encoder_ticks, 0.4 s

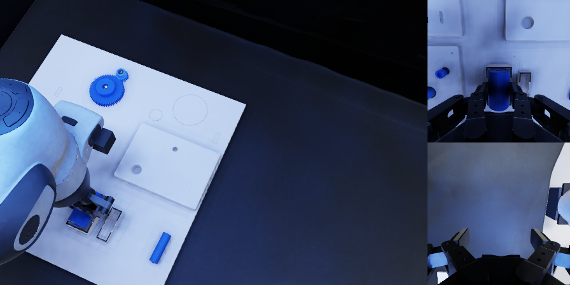R joints 0 -41 0 -154 0 111 44, 322 -254 298, -3 0 -100, -100 0 3, 85. L joints -1 -4 1 -169 0 165 -41, 325 249 52, -1 -1 -100, -7 -100 1, 31. Camera 196 -13 787, 37 13 -92, 33 -94 0
2047,1586,2044,298,2046,3315,2554,85,2037,2008,2059,125,2045,3927,1586,31

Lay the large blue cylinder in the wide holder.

2047,1586,2044,298,2046,3315,2554,85,2035,2033,2059,127,2040,3951,1589,0
